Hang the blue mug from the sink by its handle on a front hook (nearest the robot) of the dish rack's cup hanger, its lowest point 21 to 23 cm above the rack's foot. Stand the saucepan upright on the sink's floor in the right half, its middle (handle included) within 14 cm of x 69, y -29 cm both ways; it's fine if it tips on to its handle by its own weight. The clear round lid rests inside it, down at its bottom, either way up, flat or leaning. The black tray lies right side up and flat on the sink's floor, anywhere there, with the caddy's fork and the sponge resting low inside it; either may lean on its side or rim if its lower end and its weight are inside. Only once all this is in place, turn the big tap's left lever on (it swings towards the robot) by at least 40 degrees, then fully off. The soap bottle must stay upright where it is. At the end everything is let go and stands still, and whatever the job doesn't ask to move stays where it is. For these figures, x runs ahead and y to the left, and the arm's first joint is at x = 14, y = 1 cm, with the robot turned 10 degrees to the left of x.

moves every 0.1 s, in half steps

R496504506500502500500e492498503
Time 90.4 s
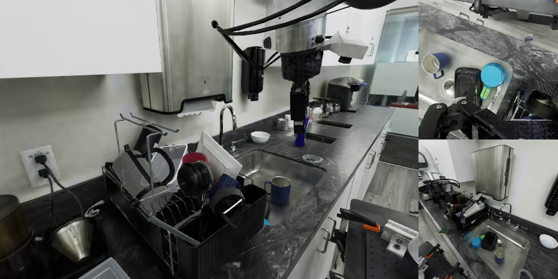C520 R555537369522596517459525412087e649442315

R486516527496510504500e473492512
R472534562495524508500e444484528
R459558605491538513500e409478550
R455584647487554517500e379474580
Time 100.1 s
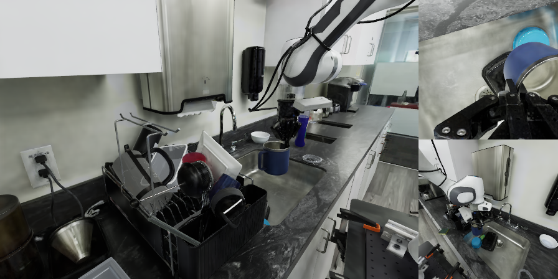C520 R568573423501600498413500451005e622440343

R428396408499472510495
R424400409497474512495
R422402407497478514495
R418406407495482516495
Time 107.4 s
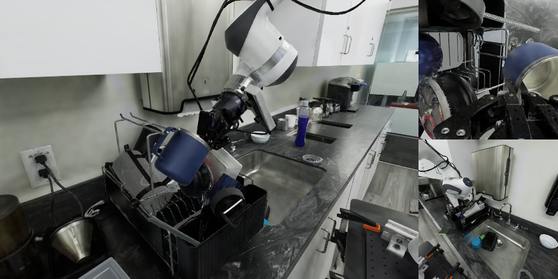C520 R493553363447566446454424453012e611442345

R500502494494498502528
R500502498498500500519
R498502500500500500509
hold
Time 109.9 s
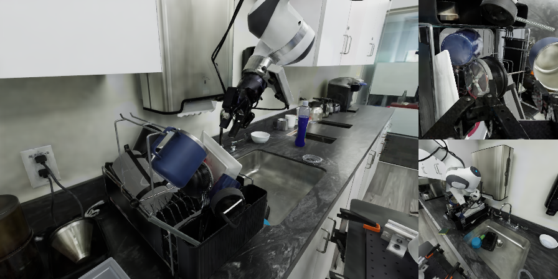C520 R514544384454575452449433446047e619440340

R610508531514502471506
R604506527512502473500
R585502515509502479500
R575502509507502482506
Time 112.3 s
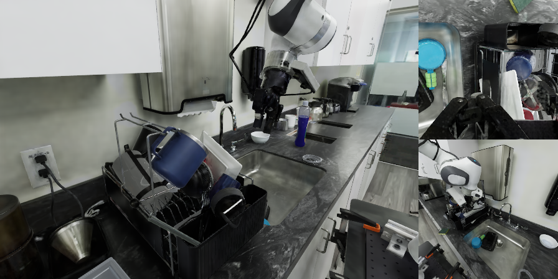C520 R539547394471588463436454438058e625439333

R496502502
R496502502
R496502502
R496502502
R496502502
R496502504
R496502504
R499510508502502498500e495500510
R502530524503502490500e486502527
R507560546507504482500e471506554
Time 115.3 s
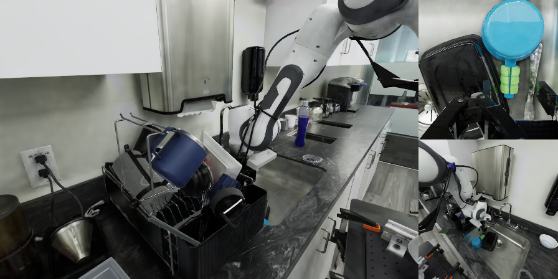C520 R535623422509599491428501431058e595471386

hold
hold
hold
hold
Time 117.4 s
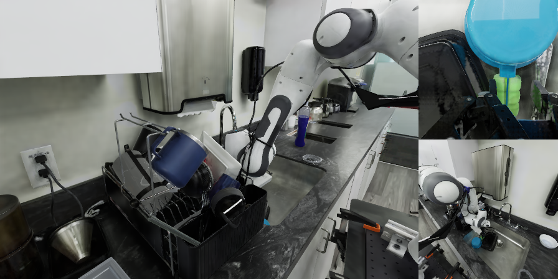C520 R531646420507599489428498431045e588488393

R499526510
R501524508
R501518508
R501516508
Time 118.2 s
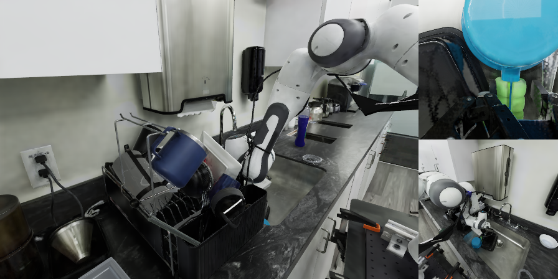C520 R531652420507599489428498431045e586493394

R503504508
R501502508
R503500508
R500500506
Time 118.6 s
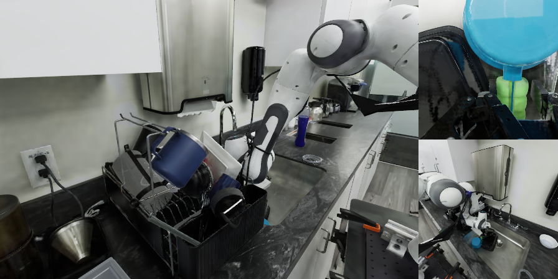C520 R531652421508599490428499431045e585493394

hold
hold
hold
hold
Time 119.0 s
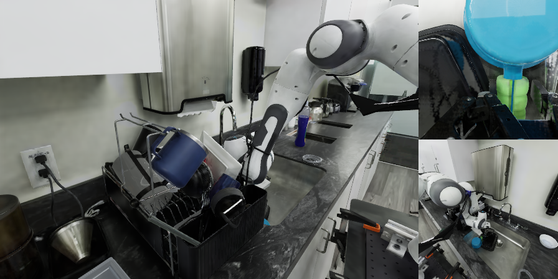C520 R531652421509599491428500431045e584493393

hold
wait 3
R502498500500502500460
R502498500500502500460
R502498500500500500460
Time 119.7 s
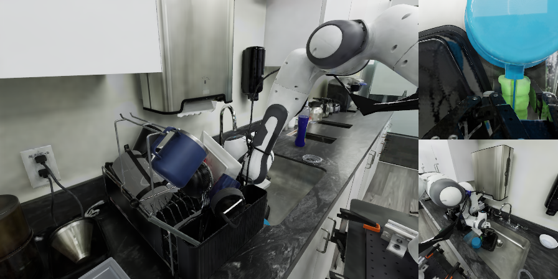C520 R531652421509599491428500431035e584493393

R500498498500500500465
R500498498500500500465
R500498498500500500465
hold
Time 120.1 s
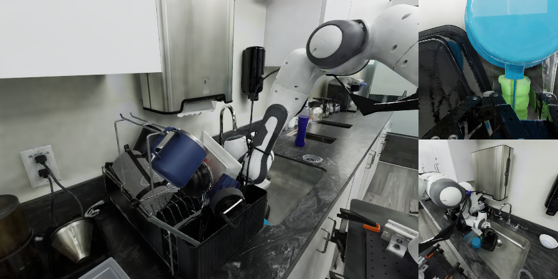C520 R531652421509599491428500431035e584493393

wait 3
R504472498502500502490
R508444497504500506490
R528436494515498515490
R550436491526496524490
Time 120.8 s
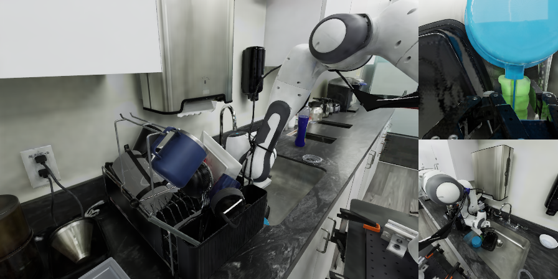C520 R530648423502600496428499431035e585489391

R571448483532496530490
R580458473534496532490
R574450465530496526490
R564440460523496521490
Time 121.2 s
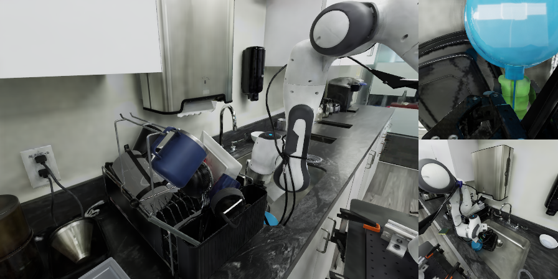C520 R540643422485598514429499429035e582482384

R548430461513498509490
R534420468504498502490
R528416474498500496490
R525410482496500494490
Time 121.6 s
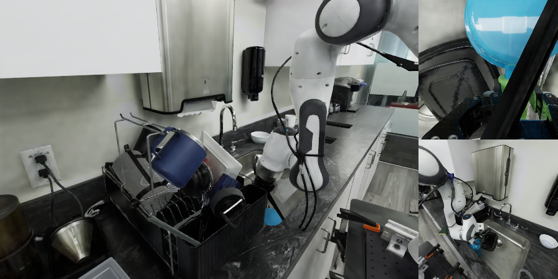C520 R543634418481597518430500429035e581475378

R531412482491500491490
R533414478489500489490
R536416476489500487490
R540418473489498487490
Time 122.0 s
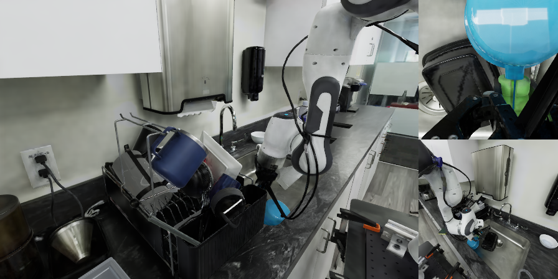C520 R545623416485598514429499430035e592464376

R544420469489498485490
R548424465489496483490
R555428456487494481490
R561432450487494481490
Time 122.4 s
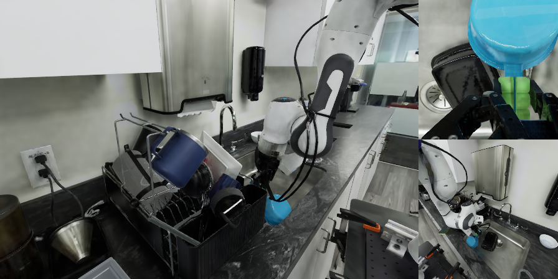C520 R547612414489599509428499431035e604456373

R566438444485494479490
R572442439483492479490
R576446437482492477490
R576446437480492477490
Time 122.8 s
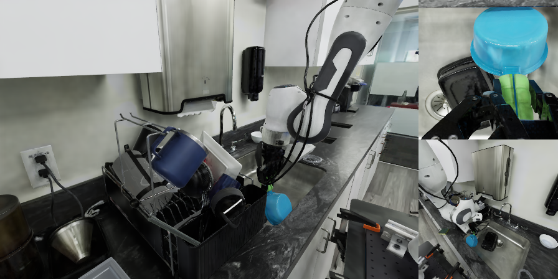C520 R552605409495600503428499431035e611450367

R580454435478494473490
R582458433476492471490
R584468430472492468490
R586478428468492466490
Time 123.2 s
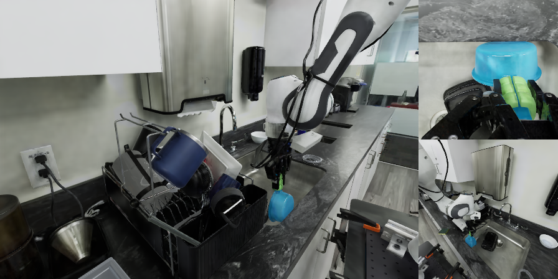C520 R561598401509599493428501431035e614445358

R567484452470494470490
R546486475472494476490
R525490514479494485490
R509492548486494495490
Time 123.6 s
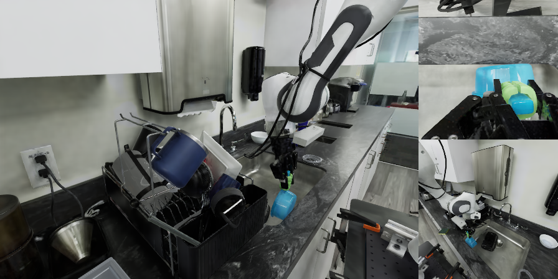C520 R566596399518597485428503430035e615444357

R509500574492492503490
R508506594499492510490
R513510601503490512490
R507510582505490512490
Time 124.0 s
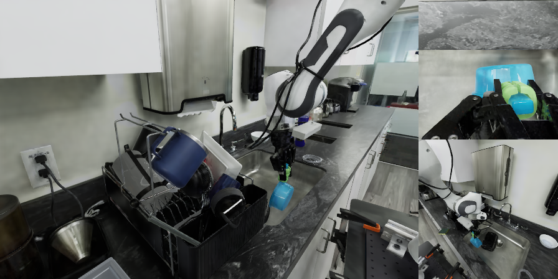C520 R568595411515598487428502430035e616446361

R505512582507490514490
R504512586509490515490
R506510596509488517490
R507510580507490514490
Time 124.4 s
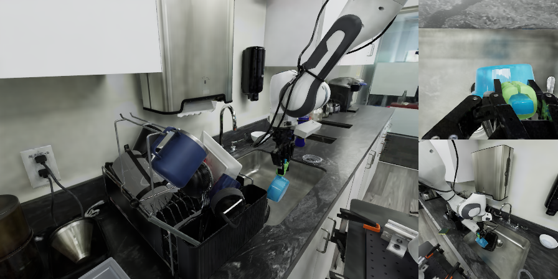C520 R570596423508599493429501429035e618447365

R508510586507490514490
R506512590509490513490
R507512602511488515490
R505512584509490513490
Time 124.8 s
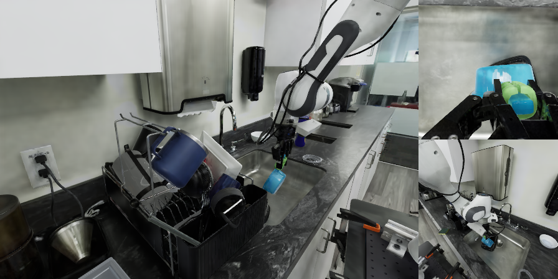C520 R572596434502600499430500428035e620448369

R508514586509490513490
R506514592511488515490
R507514602513488515490
R506514586509490513490
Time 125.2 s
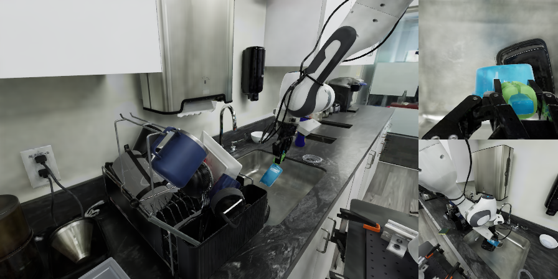C520 R573596445495600505431500427035e622450373

R506518588509490513490
R504520594511490515490
R503522604513490517490
R502522586511490513490
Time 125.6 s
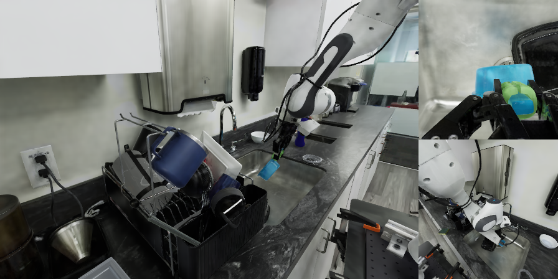C520 R576598458488599511432500426035e625454379

R498532586509490513490
R494538589511490515490
R490546599513490517490
R491540583511490515490
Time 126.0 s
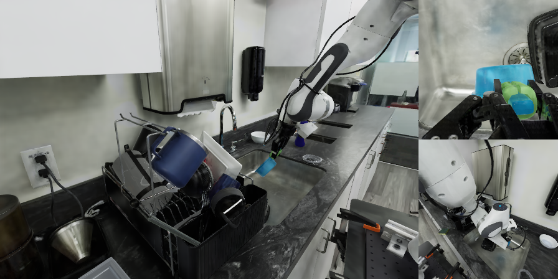C520 R576602469482597517434500425035e628460386

R489552581509490515490
R483560581511490515490
R479564586511490515490
R481558573511492513490
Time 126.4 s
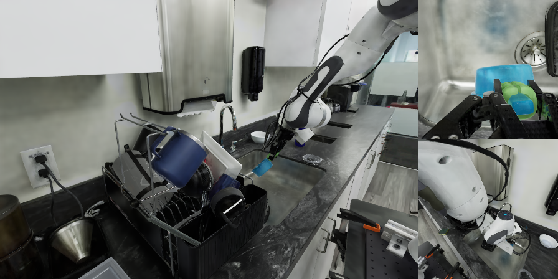C520 R576609478476595521435500424035e631468394

R482556567509492511490
R482548561509492509490
R484542557509492509490
R485536551509492507490
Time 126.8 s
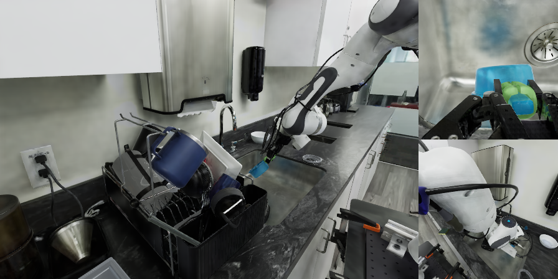C520 R575615484473593523435499424035e632476400

R489532545509492507490
R490526539507492508490
R490522537506494506490
R490520535506494506490
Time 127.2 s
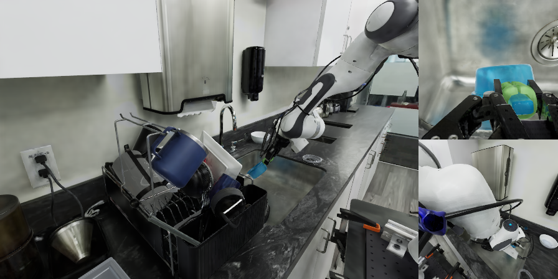C520 R574618487470592524435499424035e633481403

R490520533506494506490
R490520531506492506490
R492516527506492504490
R493512522504494504490
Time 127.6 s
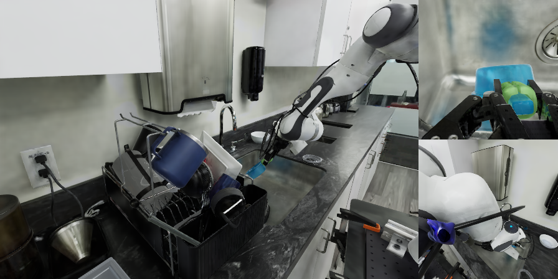C520 R573621489469592526436500423035e633484404

R495508520504494504490
R495504518504494504490
R495504516504494504490
R495504516504494502490
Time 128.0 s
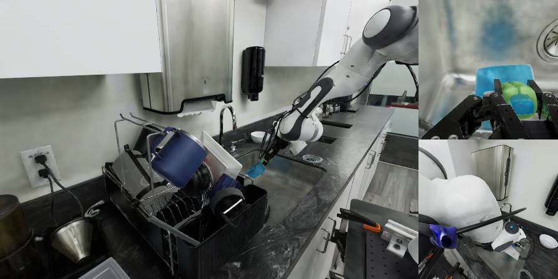C520 R573621490468591526436500423035e634485405

R497504512502494502490
R497504508
R498502504
hold
